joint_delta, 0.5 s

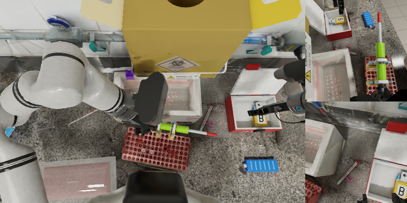R joints -52 -31 -75 -85 3 -61 129, 310 -356 218, 12 15 -98, 32 -94 -11, 55. L joints -87 -68 102 88 66 102 -160, 246 9 295, -8 -39 -92, -98 20 0, 8. Camera 149 5 845, 29 0 -96, 1 -100 0

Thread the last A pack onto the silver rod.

R305409561587552543537501 L500500500500500500500492
